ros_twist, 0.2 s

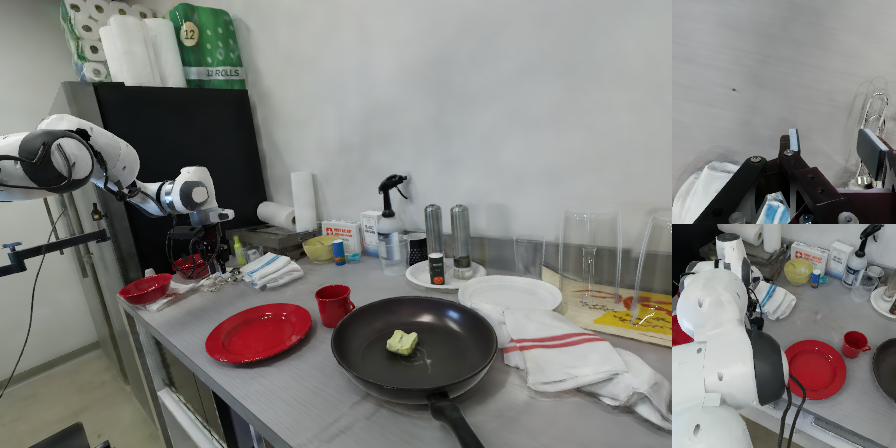R 618 419 87, 0 0 -100, -22 98 0, 46. Camera 199 -615 426, 67 71 -22, 70 -70 -14

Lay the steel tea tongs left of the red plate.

twist: {linear: {x: -0.014, y: 0.090, z: -0.012}, angular: {x: 0.01, y: 0.02, z: -0.03}}
gripper: {position: 0.046}
